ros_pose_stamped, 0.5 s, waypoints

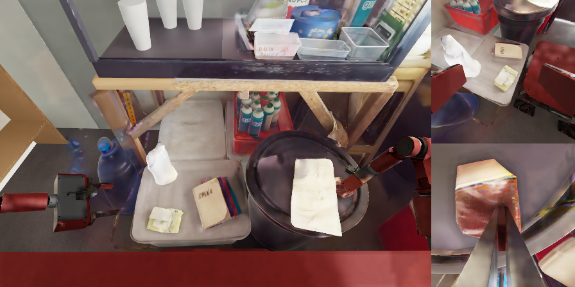R 482 -526 19, 10 6 -99, 49 -87 -1, 0. L 379 338 132, 34 -69 -64, -90 -43 -1, 92. Base. Camera 94 -2 760, 64 0 -77, 0 -100 0
right_pose: {position: {x: 0.4822, y: -0.5258, z: 0.0194}, orientation: {x: -0.965, y: -0.254, z: -0.055, w: 0.018}}
right_gripper: {position: 0.0000}
left_pose: {position: {x: 0.3791, y: 0.3379, z: 0.1323}, orientation: {x: 0.767, y: -0.484, z: 0.359, w: 0.222}}
left_gripper: {position: 0.0920}
base: {forward: 0.0000, left: 0.0000, turn_left: 0.000}

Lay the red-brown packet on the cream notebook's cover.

right_pose: {position: {x: 0.4840, y: -0.5269, z: 0.0378}, orientation: {x: -0.965, y: -0.257, z: -0.054, w: 0.016}}
right_gripper: {position: 0.0584}
left_pose: {position: {x: 0.3791, y: 0.3379, z: 0.1322}, orientation: {x: 0.766, y: -0.485, z: 0.359, w: 0.222}}
